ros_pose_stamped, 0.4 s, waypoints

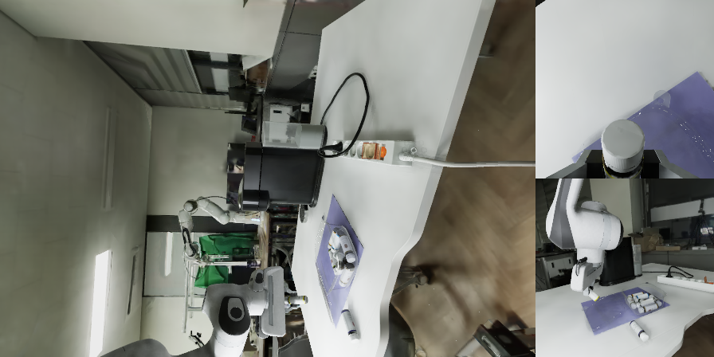R 606 236 123, 11 18 -98, 83 -56 -1, 23. Camera 44 -495 315, 88 46 -11, -8 -9 -99
pose: {position: {x: 0.6061, y: 0.2356, z: 0.1227}, orientation: {x: -0.879, y: -0.464, z: -0.092, w: 0.054}}
gripper: {position: 0.0231}

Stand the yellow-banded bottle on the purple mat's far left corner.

pose: {position: {x: 0.6972, y: 0.2198, z: 0.0965}, orientation: {x: -0.825, y: -0.442, z: -0.311, w: 0.167}}
gripper: {position: 0.0180}
